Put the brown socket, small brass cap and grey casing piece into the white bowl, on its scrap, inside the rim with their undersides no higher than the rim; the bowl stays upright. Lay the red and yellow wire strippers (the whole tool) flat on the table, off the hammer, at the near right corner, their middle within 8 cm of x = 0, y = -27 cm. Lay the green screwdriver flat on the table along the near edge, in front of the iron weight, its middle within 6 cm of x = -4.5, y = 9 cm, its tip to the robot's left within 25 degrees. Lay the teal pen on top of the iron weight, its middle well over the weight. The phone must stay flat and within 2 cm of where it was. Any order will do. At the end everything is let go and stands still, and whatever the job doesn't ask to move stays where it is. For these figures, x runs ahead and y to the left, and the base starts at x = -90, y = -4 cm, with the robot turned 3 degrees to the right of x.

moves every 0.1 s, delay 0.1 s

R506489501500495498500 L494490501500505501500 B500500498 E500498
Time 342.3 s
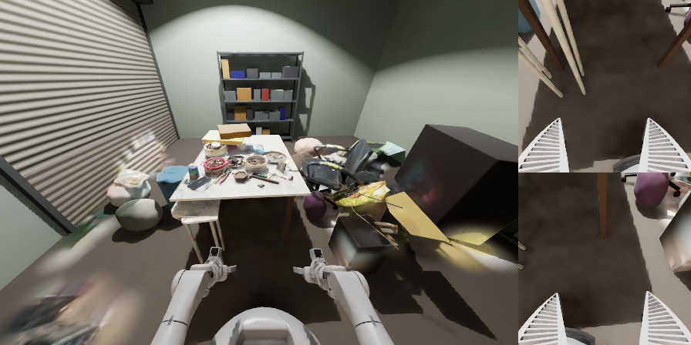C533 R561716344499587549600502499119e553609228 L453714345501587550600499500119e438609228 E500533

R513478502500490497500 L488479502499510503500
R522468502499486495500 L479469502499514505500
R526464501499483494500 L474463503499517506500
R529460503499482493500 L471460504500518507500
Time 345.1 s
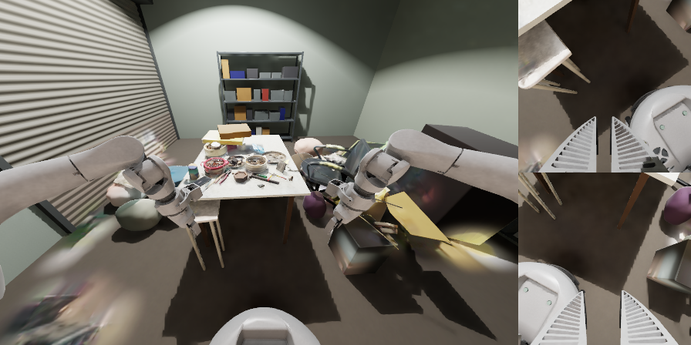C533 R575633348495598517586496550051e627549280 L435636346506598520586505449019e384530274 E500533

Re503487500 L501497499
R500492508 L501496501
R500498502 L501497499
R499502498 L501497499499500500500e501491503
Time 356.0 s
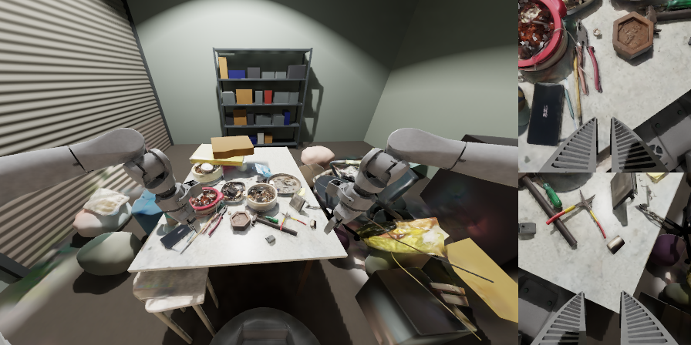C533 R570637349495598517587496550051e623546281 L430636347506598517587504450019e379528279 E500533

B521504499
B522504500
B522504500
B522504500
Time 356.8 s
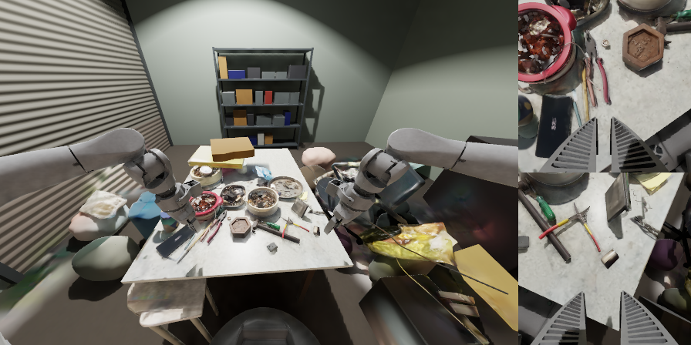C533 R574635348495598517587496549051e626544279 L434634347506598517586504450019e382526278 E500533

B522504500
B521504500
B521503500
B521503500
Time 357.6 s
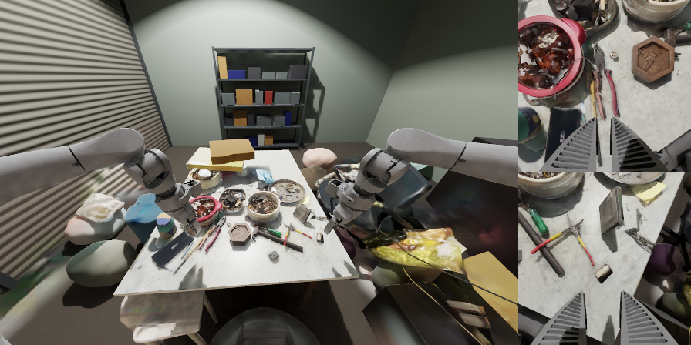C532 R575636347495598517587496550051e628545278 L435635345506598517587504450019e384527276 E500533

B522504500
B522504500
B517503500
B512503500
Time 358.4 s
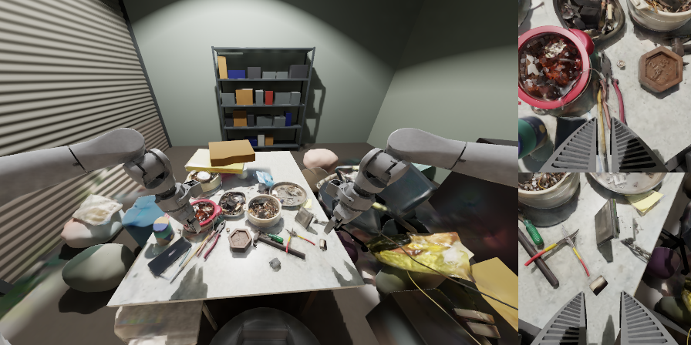C533 R577638352495598517587496550051e630547283 L437637350506598517587504450019e386529281 E500533

hold
L493511494497494500500e501501502
L474533480490481501500e500504502
L454547468485470503500e500506501
L454539471488473504500e499505499
L475516488495486502500e499501497
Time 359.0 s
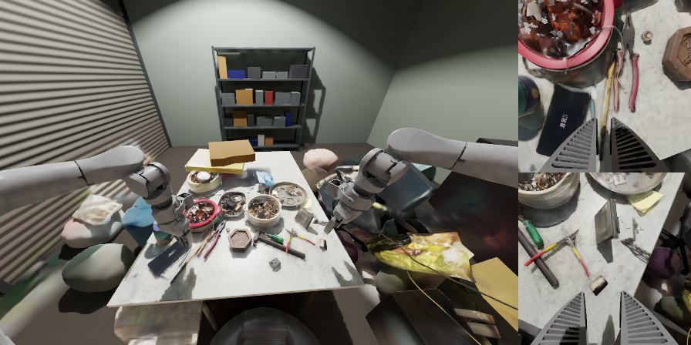C533 R577638352495598517587496550051e630547283 L426651339501600503597500475019e386531282 E500533

L494502500499496500500
hold
hold
hold
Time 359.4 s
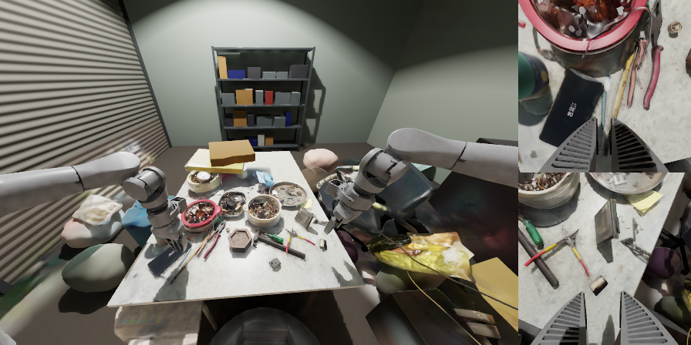C533 R577638352495598517587496550051e630547283 L422654338499600501598501482019e386531281 E500533

hold
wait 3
L499504498500502500500
L498508497500504500500
L497509496500505500500
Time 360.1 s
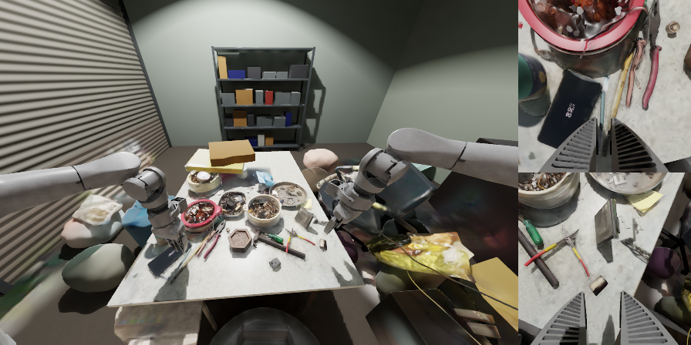C533 R577638352495598517587496550051e630547283 L422654338500600501598500481019e386531281 E500533

L498509495500504500500
L498508495500504501500
L498507496500503501496e501497502
L499506498e501496503
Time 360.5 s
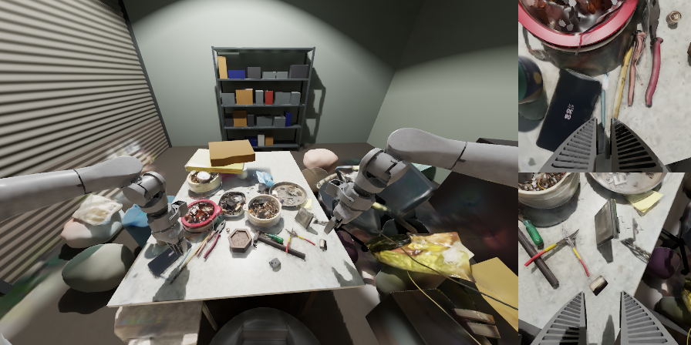C533 R577638352495598517587496550051e630547283 L421658336500600500597500476018e386532281 E500533

L500501507
L500502505501501500500
L499504501
L498505500500502500500
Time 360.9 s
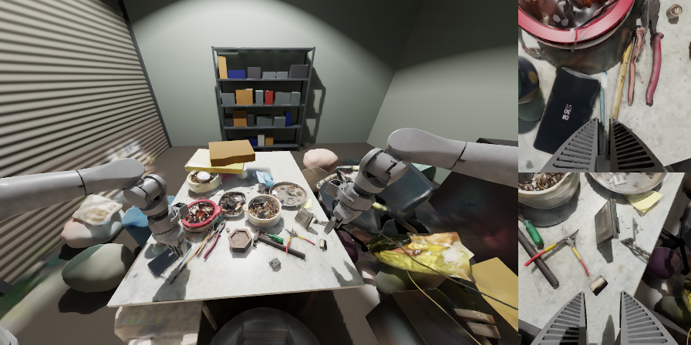C533 R577638352495598517587496550051e630547283 L422659336500600500597500475015e386531282 E500533

L498505499
L499504499
L498504500
L498504500
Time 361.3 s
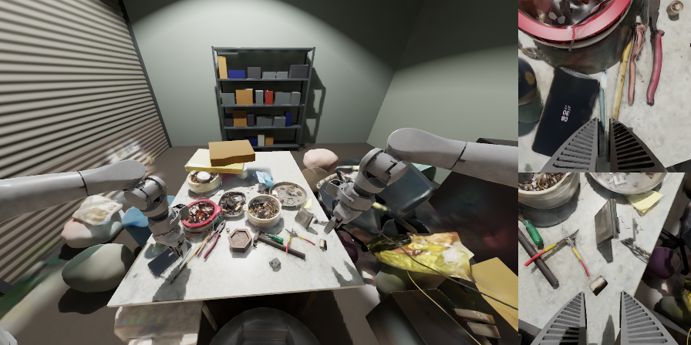C533 R577638352495598517587496550051e630547283 L421661336500600500596500473015e386532282 E500533

L499503501e501495502
L499503501e501494503
L500498510
L500499508
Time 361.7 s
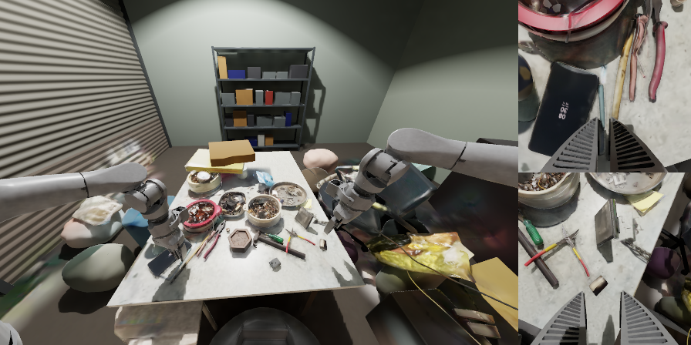C533 R577638352495598517587496550051e630547283 L421662335500600499596500473015e387531283 E500533

L499502503
L499503502
L499504502
L499504501
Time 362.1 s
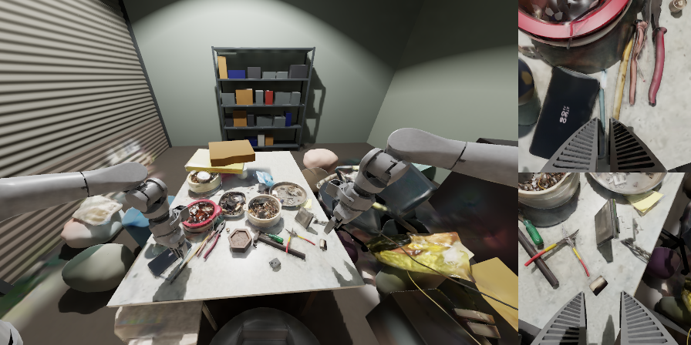C533 R577638352495598517587496550051e630547283 L421663336500600500596500473015e387531284 E500533

L498504500
L498503500
L499503500
L499502501
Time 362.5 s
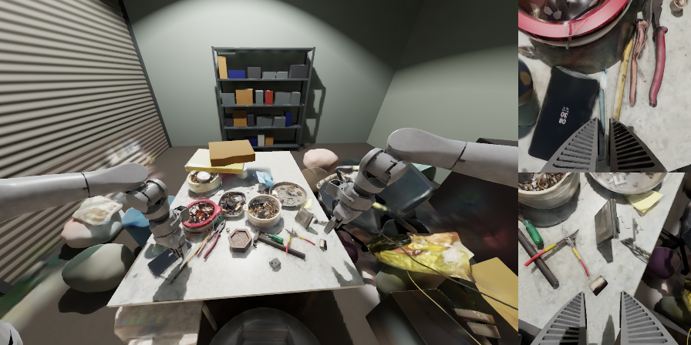C533 R577638352495598517587496550051e630547283 L421663336500600500596500473015e387531284 E500533

L498502501
L498501500
L500501500
hold
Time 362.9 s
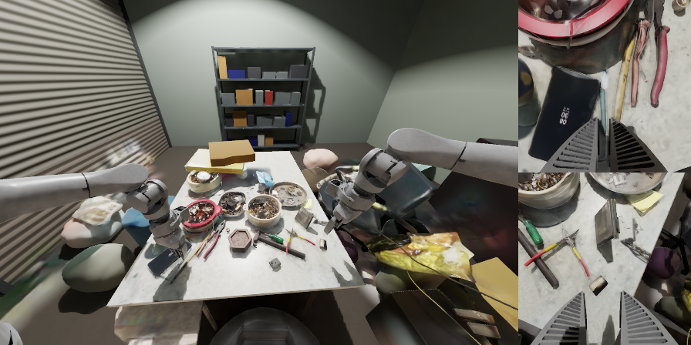C533 R577638352495598517587496550051e630547283 L421664336500600500596500473015e387531284 E500533

hold
L500501500
L500502500
L500502500
L500503501
L500503501
L500503500501500501500
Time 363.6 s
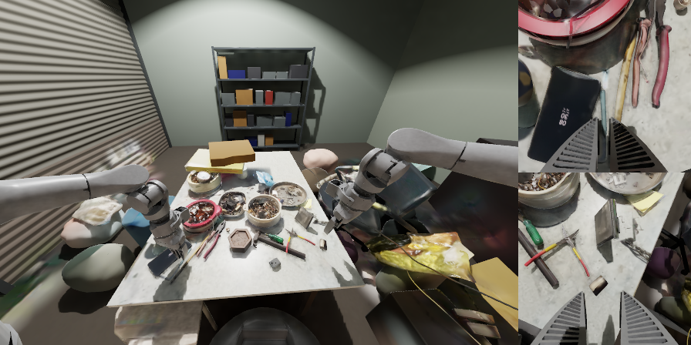C533 R577638352495598517587496550051e630547283 L421665336500600500596500473015e387532284 E500533

L500503500
L500502500
L499502500e502495503
L500503500e502495504
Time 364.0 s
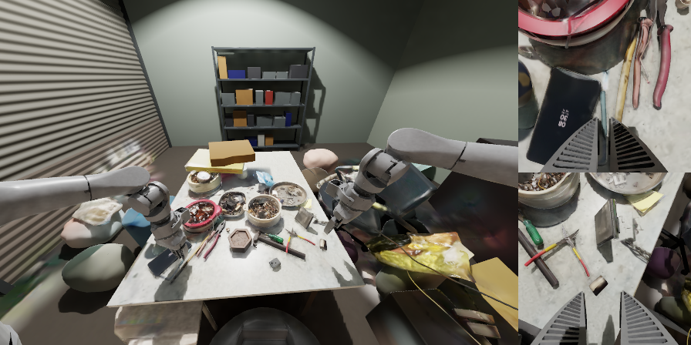C533 R577638352495598517587496550051e630547283 L421666335499600500596501473015e387532284 E500533

L501497510
L500498507
L500501502
L500501502
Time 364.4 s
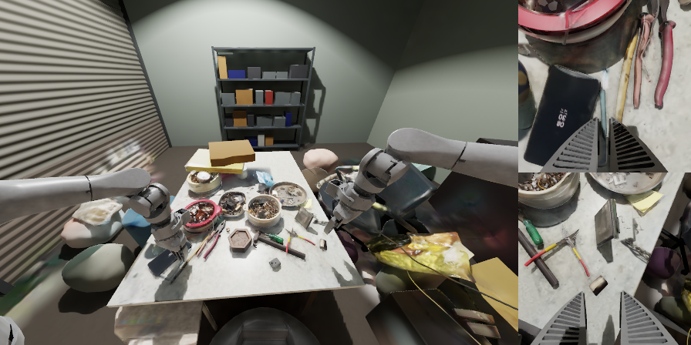C533 R577638352495598517587496550051e630547283 L421667336499600501596501473015e388531285 E500533

L500502501
L500502501
L500503500
L500503500
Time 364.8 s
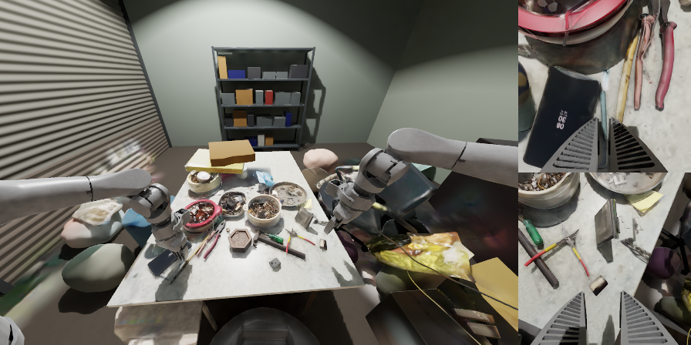C533 R577638352495598517587496550051e630547283 L421667336499600501596501473015e388531285 E500533

L500503500e502495504
L500503500e502495505
L500500500500500500500
hold
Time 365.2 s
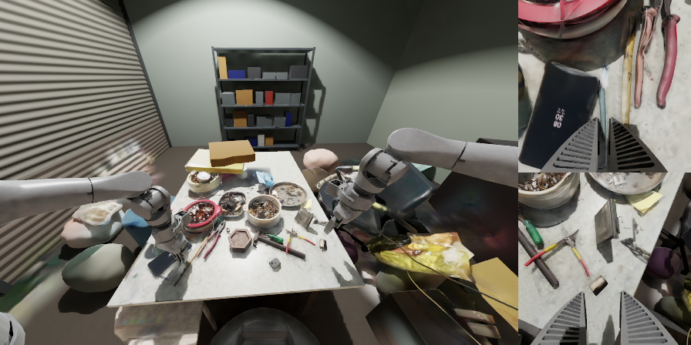C532 R575633349495598517587496549051e627542280 L419663334499600501596501473015e386526284 E500533

L500504494
L501503496
L501501498
hold
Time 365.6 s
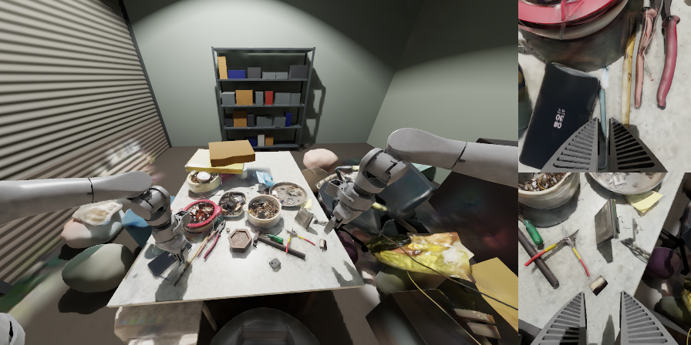C532 R575633349495598517587496549051e627542280 L419664333499600501596501473015e386526284 E500533

hold
L500500501
L500500502
L500500502500500499495
L500500502500500499495
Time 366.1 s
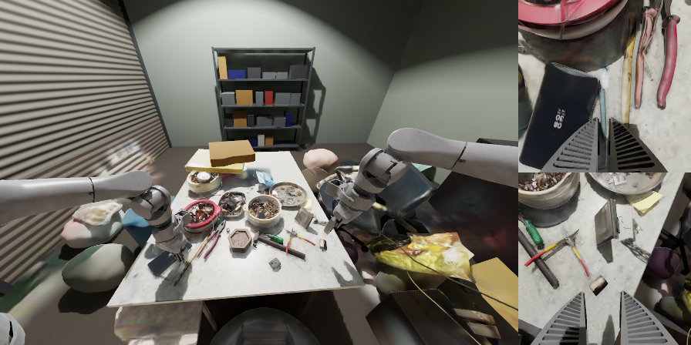C532 R575633349495598517587496549051e627542280 L419664333499600500596501472013e386526284 E500533

L500500500 B500500500
hold
hold
hold
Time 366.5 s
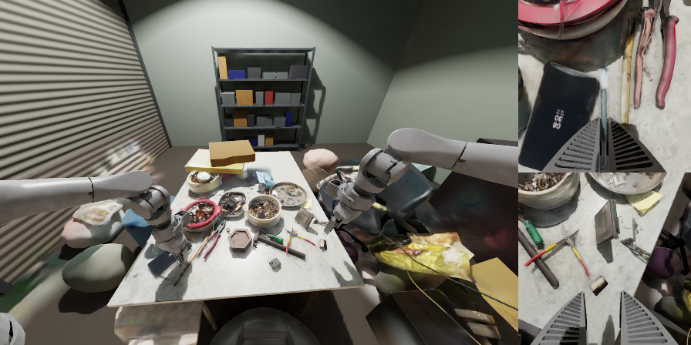C532 R575633349495598517587496549051e627542280 L419664333500600500596500472009e386526284 E500533

hold
L500499500
L500498500
L501499501500500500495
L501499501500500500495
L502499501500500500495
L502499501500500500495
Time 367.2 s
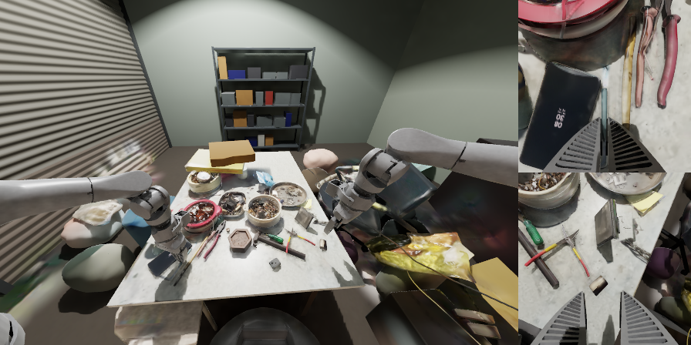C532 R575633349495598517587496549051e627542280 L419664333499600500596501472007e386526284 E500533

L501499501500500500495
L501486501500500500506
L501472501
L508466504500505500500
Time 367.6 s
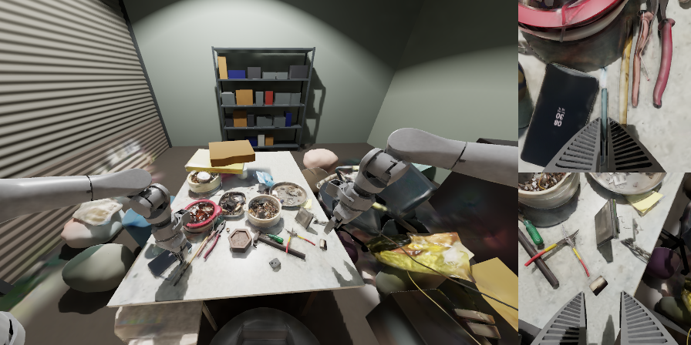C532 R575633349495598517587496549051e627542280 L420660333500600500596500473007e386524284 E500533

L515466507500509500500
L522471509500512500500
L525476511501513501500
L517487507500509501500e509487513
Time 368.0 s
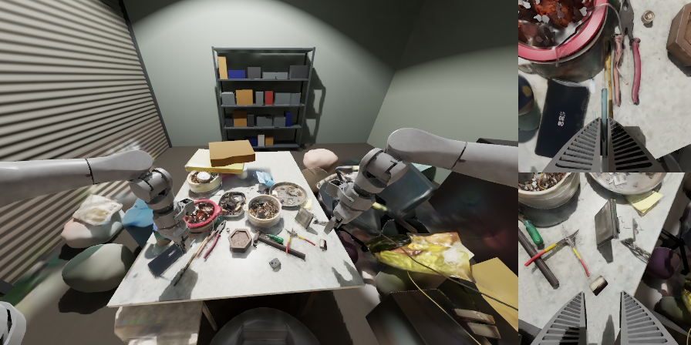C532 R575633349495598517587496549051e627542280 L426648336500600500592500462007e387520285 E500533

L506495503500504500500e505490507
L499497506
L498499504
hold
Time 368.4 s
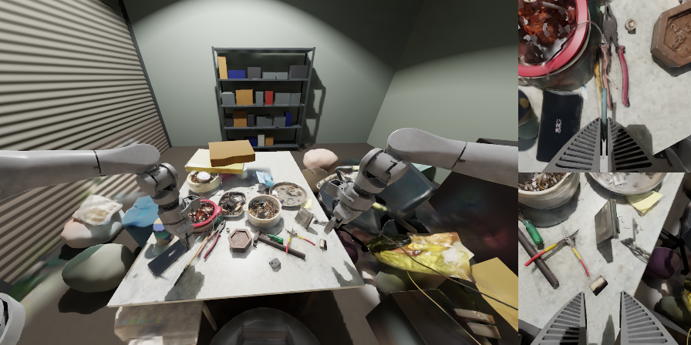C532 R575633349495598517587496549051e627542280 L429646337500600500590500456007e389517288 E500533

hold
hold
hold
hold
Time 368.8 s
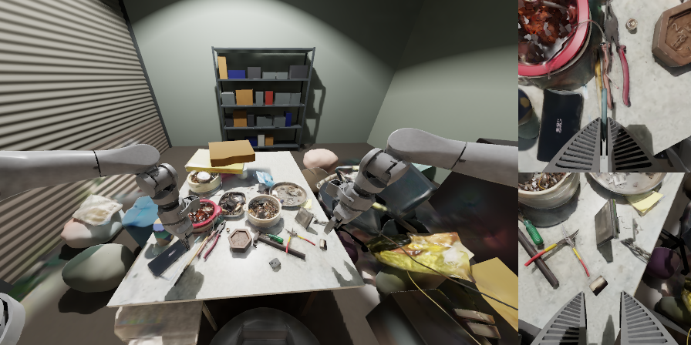C532 R575633349495598517587496549051e627542280 L429646337500600501590500456007e389517289 E500533

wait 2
L505500503e503499505
L519500509499501499500e511498517
L538500517499503498500e523495531
L552501523499505499500e535492542
L562500526500506499500e546490546
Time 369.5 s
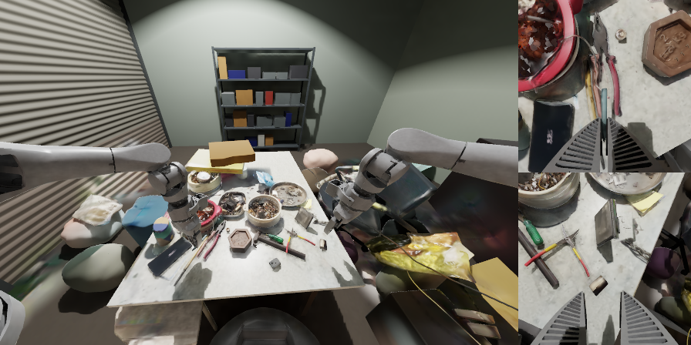C532 R575633349495598517587496549051e627542280 L438646341501600499589499454007e395516296 E500533

L565500527500506500500e554489545
L564499525501505501500e557489539
L557499522502505502500e555490531
L545499517502504502500e546491521
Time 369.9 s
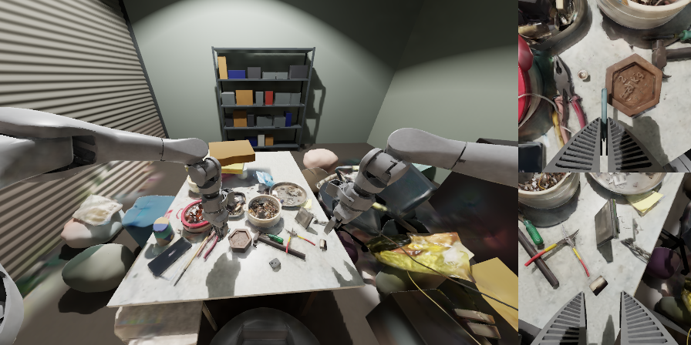C532 R575633349495598517587496549051e627542280 L462647350501600499586499449007e413512311 E500533

L529499511501503501500e530494512
L513499505e513497505
L504499501
hold
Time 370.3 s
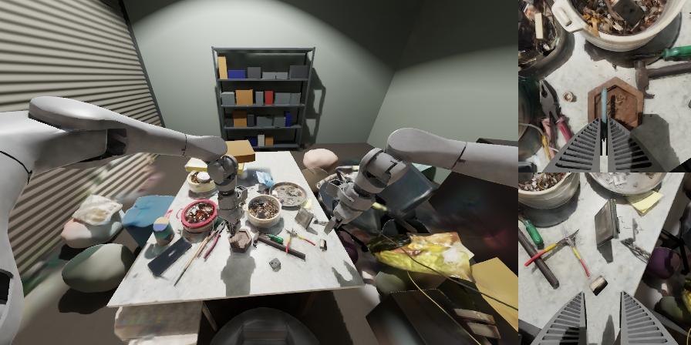C532 R575633349495598517587496549051e627542280 L471647354500600501584501446007e424510316 E500533

hold
hold
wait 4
L500507499
L500513499
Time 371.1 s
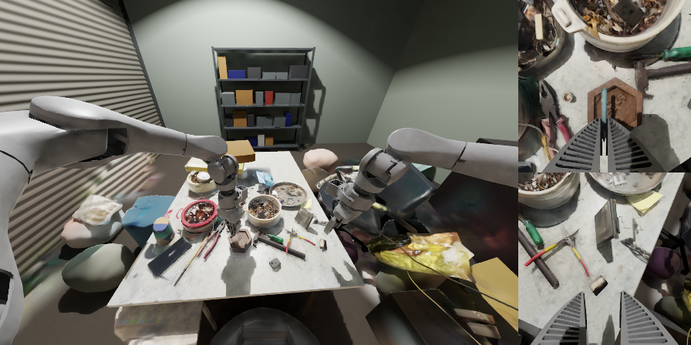C532 R575633349495598517587496549051e627542280 L472647354500600501584500446007e425510316 E500533

L500515499
L500514499
L499512500
L499511500
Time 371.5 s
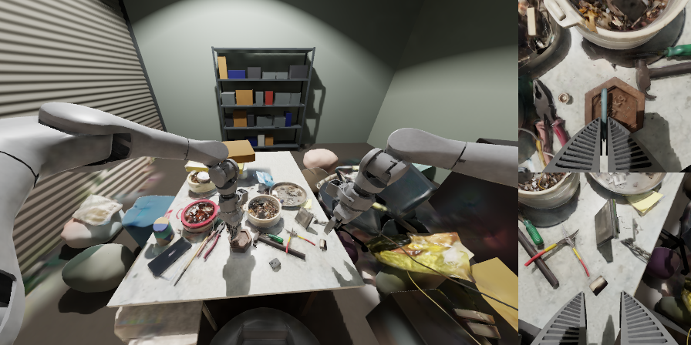C532 R575633349495598517587496549051e627542280 L472651353500600500584500446007e425513317 E500533

L500508501501500500514
L500505501501500500512
L499503500500500500508
L498502500
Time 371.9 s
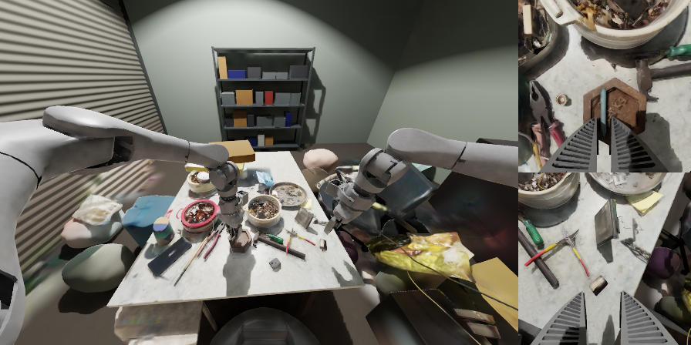C532 R575633349495598517587496549051e627542280 L472653353500600501584500446017e425514317 E500533

L498502500
L499502499
L499488500
L499474500
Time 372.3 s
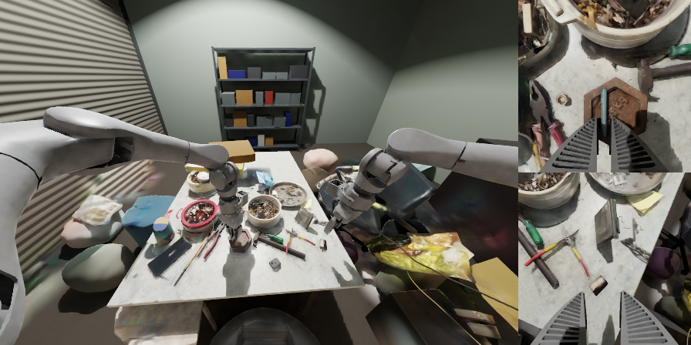C532 R575633349495598517587496549051e627542280 L472653353500600501584500446017e425513317 E500533

L494464508501503499508
L488463517503507498508
L484468522504509498514
L483474521503509497510
